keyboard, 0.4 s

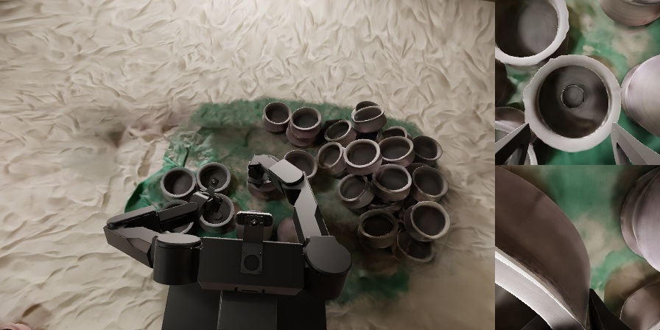R 90 1327 684, 14 98 -12, -41 -5 -91, 20. L -130 1246 560, 19 88 43, 90 1 -43, 67. Camera 1498, 2 86 52, 100 -2 0

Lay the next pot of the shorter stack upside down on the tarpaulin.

R> x7
